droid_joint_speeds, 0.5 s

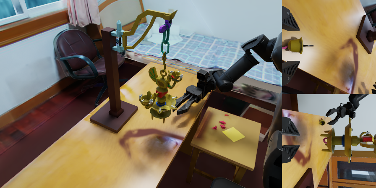R joints -61 -63 114 -84 -68 -48 40, 414 -130 83, 20 97 -16, 98 -21 0, 21. L joints 2 107 -49 -104 64 -23 -28, 353 370 59, 43 -59 -68, -81 -58 -1, 68. Camera 149 592 760, 43 -66 -61, -84 -55 0

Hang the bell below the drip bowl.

[0.00, 0.00, 0.00, 0.00, 0.00, 0.00, 0.00, 0.80, 0.03, -0.19, 0.15, 0.02, -0.11, 0.19, 0.04, 0.42]
